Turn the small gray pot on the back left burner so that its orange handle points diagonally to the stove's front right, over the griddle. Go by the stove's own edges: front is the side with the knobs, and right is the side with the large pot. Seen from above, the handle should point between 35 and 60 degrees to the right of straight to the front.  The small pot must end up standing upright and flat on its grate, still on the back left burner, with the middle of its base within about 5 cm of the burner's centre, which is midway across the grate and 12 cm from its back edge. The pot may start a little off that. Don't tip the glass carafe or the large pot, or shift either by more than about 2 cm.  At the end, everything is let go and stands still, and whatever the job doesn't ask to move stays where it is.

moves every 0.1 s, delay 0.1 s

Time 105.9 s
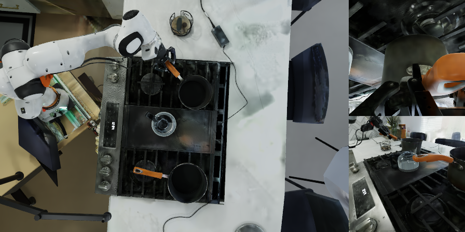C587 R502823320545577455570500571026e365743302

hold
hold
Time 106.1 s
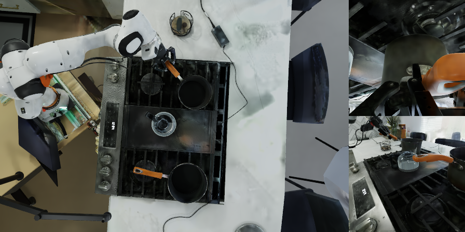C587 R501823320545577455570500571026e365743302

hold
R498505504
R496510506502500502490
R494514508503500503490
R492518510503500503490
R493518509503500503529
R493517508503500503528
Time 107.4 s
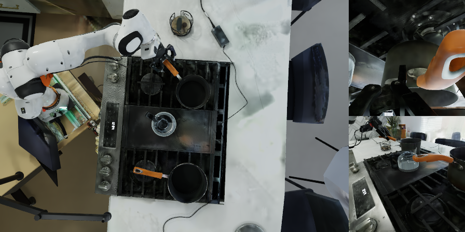C587 R499826322543579456571501570055e365743302

R501505502
R502502501
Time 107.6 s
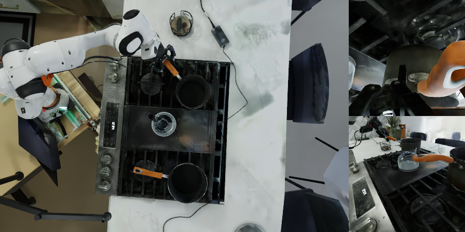C587 R499827322542580457571501570055e366743302

R502500501
R502499501
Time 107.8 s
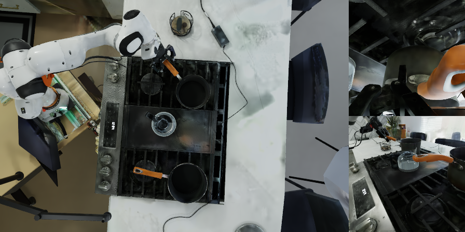C587 R499827322542580457571501570055e366743302

R502499500
hold
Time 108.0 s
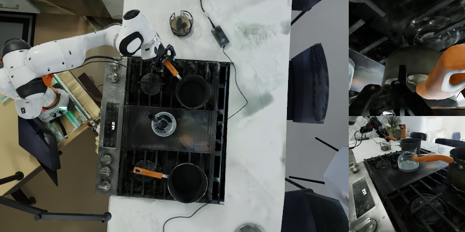C587 R499827322542580457571501571055e366743302

hold
hold
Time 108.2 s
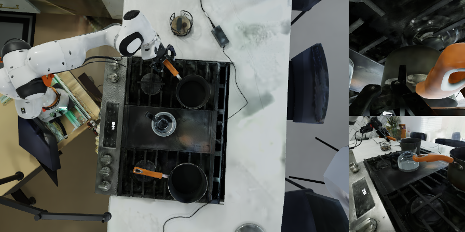C587 R499827322542580457571500571055e366743302

hold
hold
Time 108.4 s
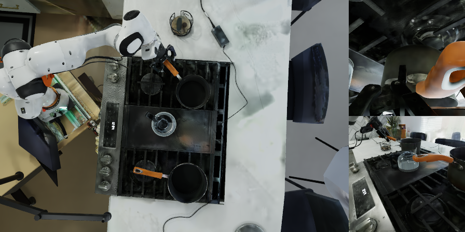C587 R499827322542580457571500571055e366743302

hold
R505502495502501501500
R511503489503501503500
R517505484504501504500
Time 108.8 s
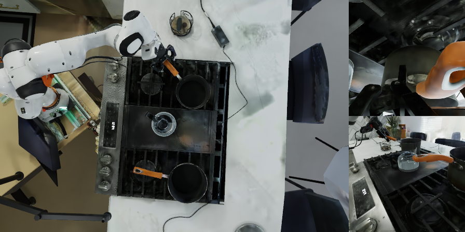C587 R499828322542581458571500570055e366743302

R523506482504501504500
R522506486502499503500
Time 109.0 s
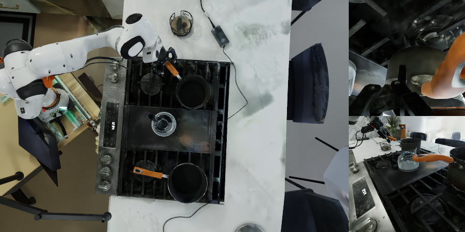C587 R500828319540582459573499569055e367744301

R520506491
R515505497500498502489
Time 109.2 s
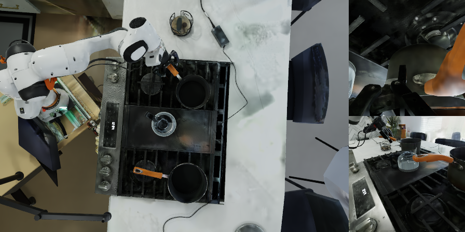C587 R503829316539583460573498568055e369745300

R511502500500498502489
R509499501499498501460
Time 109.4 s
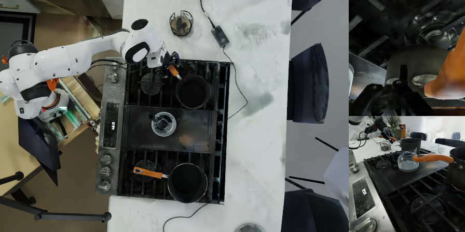C587 R504831316538584461573498568048e370745300

R508497500499498501460
R507497500499498501460
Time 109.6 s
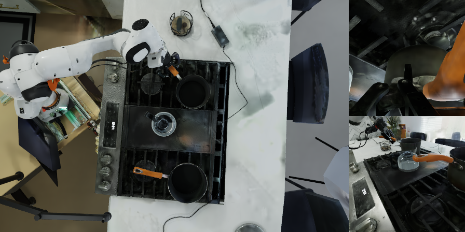C587 R504831316538584461573498568039e371746300

R507498500499498501465
R505499499499498501474
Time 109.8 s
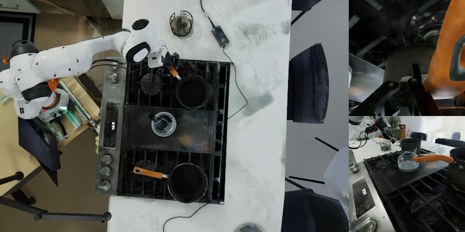C587 R505830316538584461573498568027e371746300

R504499500499499501474
R503492500496499498474
